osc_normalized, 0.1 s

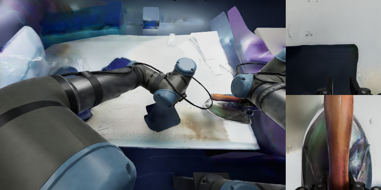R 401 -468 120, 0 0 -100, 99 -13 1, 31. L 405 -140 55, 0 0 -100, 30 -95 0, 29. Camera 76 2 746, 49 2 -87, 2 -100 -1

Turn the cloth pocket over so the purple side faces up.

[0.000, 0.000, 0.000, 0.000, 0.000, 0.000, 1.00, -0.018, -0.037, -0.014, 0.000, 0.000, 0.005, 0.32]
